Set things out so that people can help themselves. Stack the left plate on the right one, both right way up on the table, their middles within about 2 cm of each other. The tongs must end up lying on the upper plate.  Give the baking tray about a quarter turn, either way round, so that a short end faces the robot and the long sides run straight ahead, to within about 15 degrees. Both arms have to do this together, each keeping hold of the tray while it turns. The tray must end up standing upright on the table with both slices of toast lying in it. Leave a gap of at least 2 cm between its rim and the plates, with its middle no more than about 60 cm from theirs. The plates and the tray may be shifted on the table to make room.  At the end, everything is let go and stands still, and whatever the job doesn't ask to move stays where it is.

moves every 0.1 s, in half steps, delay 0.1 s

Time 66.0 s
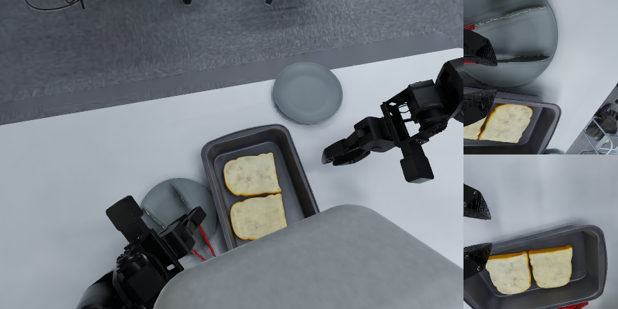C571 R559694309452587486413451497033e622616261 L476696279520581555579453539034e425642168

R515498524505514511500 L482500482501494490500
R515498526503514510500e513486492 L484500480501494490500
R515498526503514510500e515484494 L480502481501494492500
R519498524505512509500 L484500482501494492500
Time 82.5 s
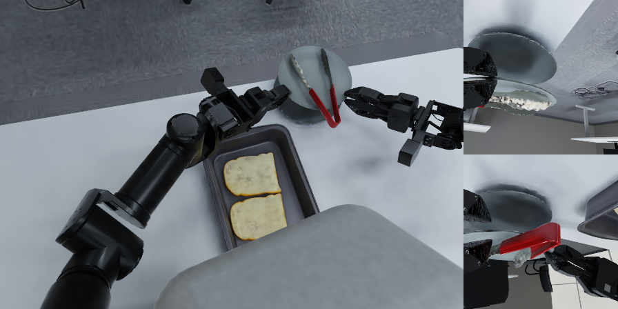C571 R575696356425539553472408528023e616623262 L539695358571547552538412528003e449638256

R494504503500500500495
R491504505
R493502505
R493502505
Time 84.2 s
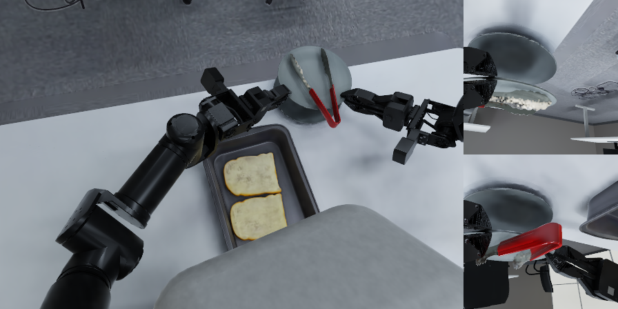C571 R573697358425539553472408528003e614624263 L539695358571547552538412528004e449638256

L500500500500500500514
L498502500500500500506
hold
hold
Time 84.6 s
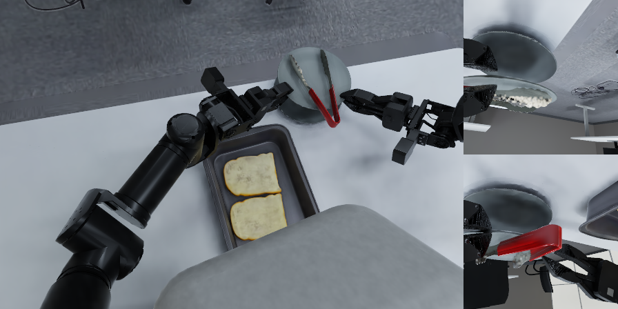C571 R573697357425539553472408528003e614624263 L539695358571547552538412528018e449638256

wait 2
L491496493
L481492488
L478488483
L478488483
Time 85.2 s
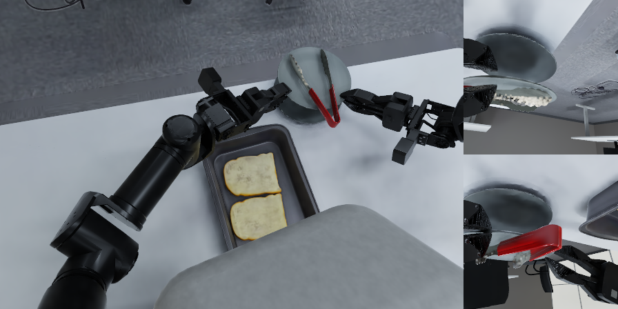C571 R573697358425539553472408528003e614624263 L537693357571547552538412528018e446639255

R498510496497500488498 L480486483500500500506e461502489
R495522493495500477498 L480488483500500500506e461498491
R490524487495498477508 L480490481500502502508
R489524489494498481500 L480488481500500500505
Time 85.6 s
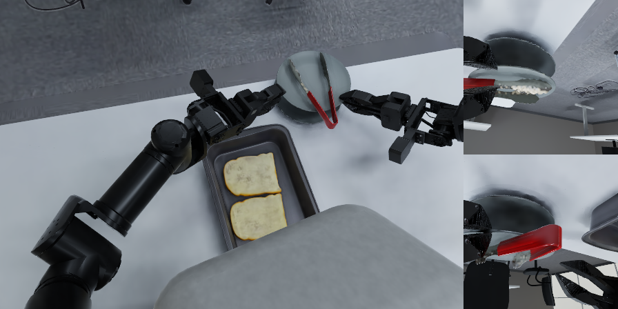C571 R572701357431550552461413531003e617625259 L532690354571547552538412528024e438640252

R493524493492498485514 L480488481500500500506
R496524498492498487500 L480488481
R496522502490498485500 L480486483500500500506
R494520501486500480496 L478488483
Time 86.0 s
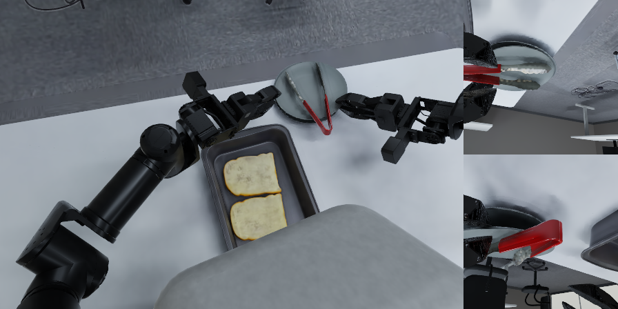C571 R572705356436559548453419536014e618625258 L528688351571547552538412528030e434641249

R492512503488500482500 L478488483500500500506
R488506503492498487500 L480488483
R492508501492498487507 L480488483500500500506
R492506501490498487508 L480488483
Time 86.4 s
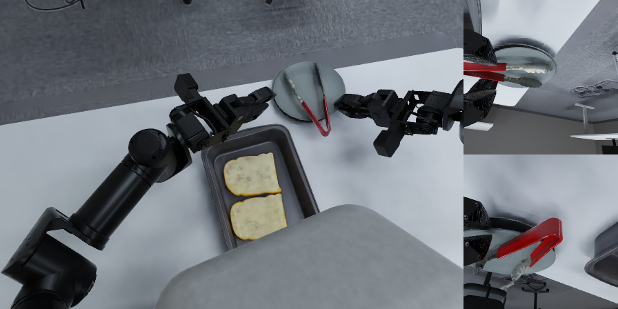C571 R572709356445572542443430543010e617625259 L524685347571547552538412528036e428641245

R496504498488498484509 L478488485500500500506
R503502494486500480505 L480486483
R507498491486500482505 L480486483498500500505
R509494489490498487500 L484484486
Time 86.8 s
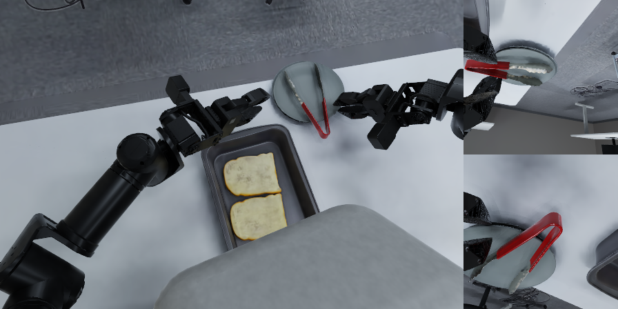C571 R573709355453581536436441549019e616625260 L520682345571547552538412528042e425641243

R509486495495498491500 L485482490
R504480497 L489480491
R504474497 L491476491
R504476497500500500500 L493474493
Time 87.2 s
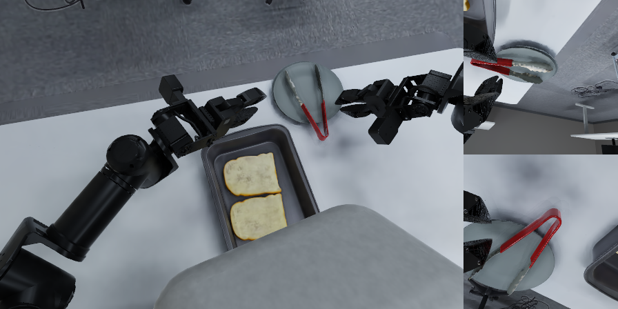C571 R574706354456584533433445550021e617623260 L517679343571547552538412528044e421641241

R504476497502500502509 L495472495500500500505
R504476497504500502509 L495472495500500500505
R507476495504500502512 L497470496500500500505
R505476495503498504508 L496472498
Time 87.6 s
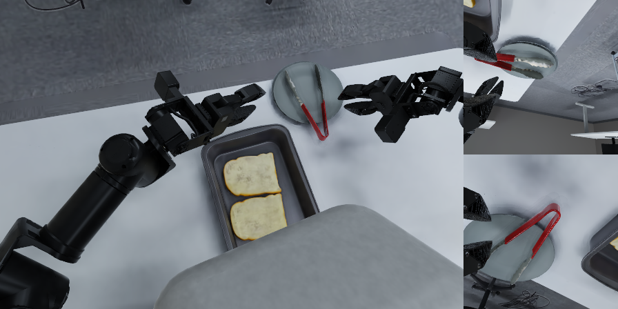C571 R574699354454582535435442549030e620622258 L516672342571547552538412528048e419640240

R504476497503498504510 L496470498
R504476497503500504507 L496470498
R502484496502500502509 L498480500
R504492497500500500506 L498492500
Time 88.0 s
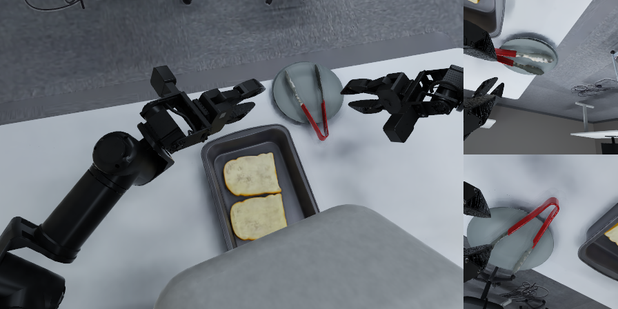C571 R574694354451579537437439547039e623620256 L516668341571547552538412528049e418639240

R502494496
R502494496502500500500
R502496496
R503498494
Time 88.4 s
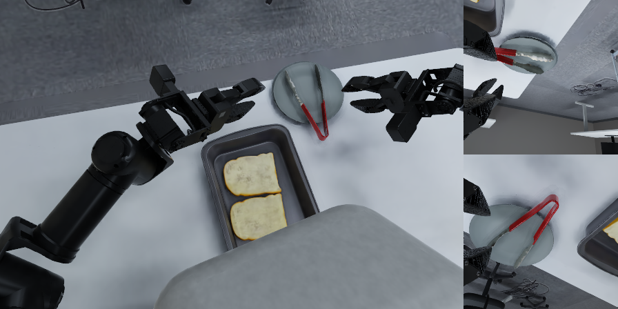C571 R574692354450578538438437546043e624619255 L516667341571547552538412528049e418639240

R502496496500500500506
R504494497500500500506
R504494497500500500505
R502494498502498500500
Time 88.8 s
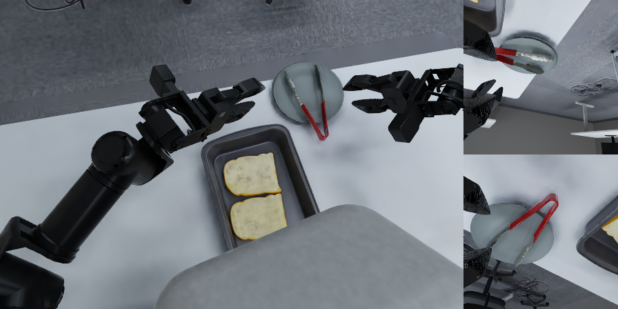C571 R575690354449577538438436546048e625619254 L516667341571547552538412528049e418639240

R502496496
R504496497500500500500
R502498496
R502502498
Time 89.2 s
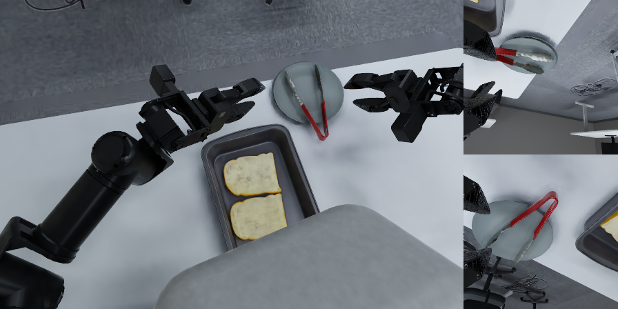C571 R575688354448576539439435545049e625618254 L516667341571547552538412528049e418639240

R502504496
R502504496
R502504496
R502504498
R502504498
hold
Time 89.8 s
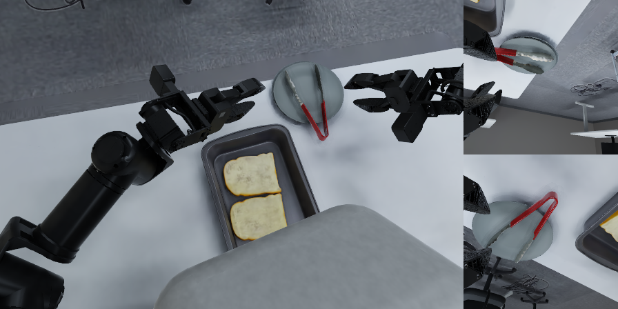C571 R575689354448576539439435545049e625618254 L516667341571547552538412528049e418639240

hold
hold
hold
hold
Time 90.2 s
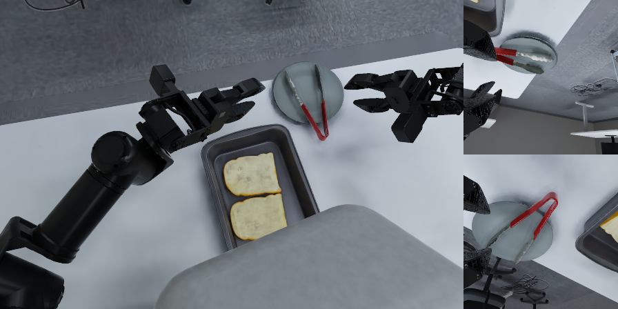C571 R575689354448576539439435545049e625618254 L516667341571547552538412528049e418639240

hold
hold
hold
hold
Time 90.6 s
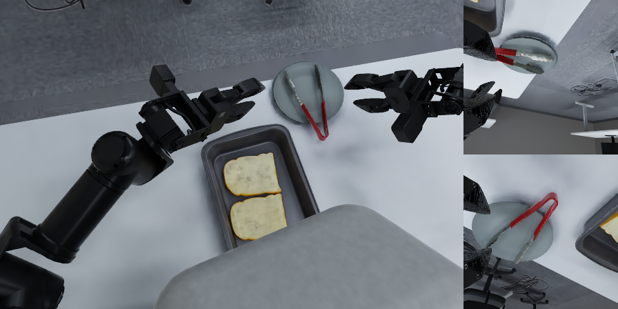C571 R575689354449576539439436546049e625618254 L516667341571547552538412528049e418639240

hold
hold
hold
hold
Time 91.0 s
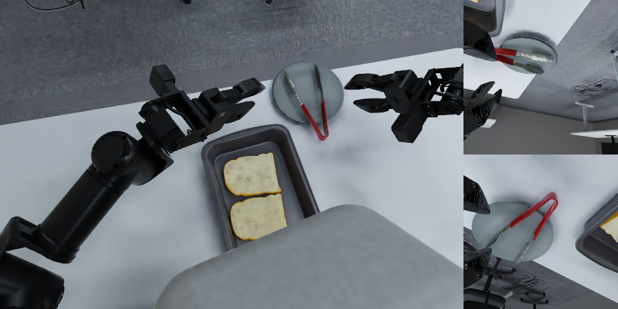C571 R575689354449576539439436546049e625618254 L516667341571547552538412528049e418639240

done
